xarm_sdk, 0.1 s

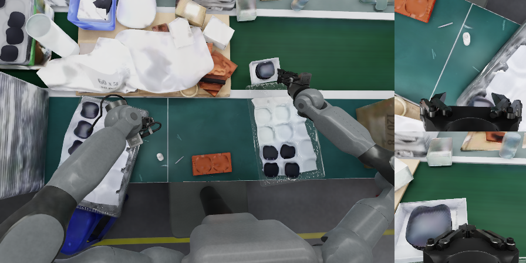R 683 -311 89, 68 4 -74, 6 -100 -1, 3. L 410 327 217, 0 0 -100, -38 92 0, 89. Camera 322 153 1128, 8 -6 -100, -5 -100 5
right.set_servo_cartesian([682.6, -310.9, 88.7, -179.3, -42.6, 2.7])
right.set_gripper_position(24)
left.set_servo_cartesian([410.3, 327.1, 217.4, -180.0, -0.1, -157.5])
left.set_gripper_position(843)

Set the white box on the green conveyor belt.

right.set_servo_cartesian([713.7, -330.4, 90.0, -179.3, -43.1, 1.3])
right.set_gripper_position(8)
left.set_servo_cartesian([410.5, 326.9, 217.1, -179.9, -0.1, -157.5])
left.set_gripper_position(850)
